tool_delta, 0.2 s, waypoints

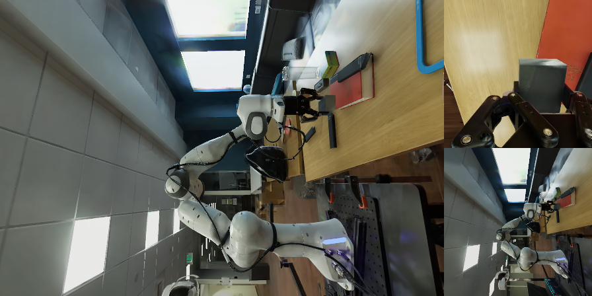R 785 374 -399, -3 100 4, -11 4 -99, 58. Camera 516, 96 -4 -28, 4 100 0

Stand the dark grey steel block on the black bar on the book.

R495563490495504507460
